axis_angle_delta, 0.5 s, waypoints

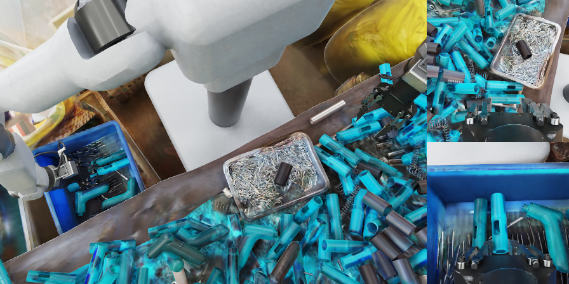R 10 -501 -249, 2 41 -91, 100 -8 -1, 28. L 291 186 205, 24 -34 -91, -94 -31 -14, 49. Camera 274 -195 973, -15 7 -99, 45 89 0

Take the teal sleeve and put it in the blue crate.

right position: 0.3 -0.6 -1.4; rotation: -0.62 -0.77 -0.12 0.5; gripper: 4.2
left rotation: 0.00 -0.21 0.98 0.1; gripper: 5.0
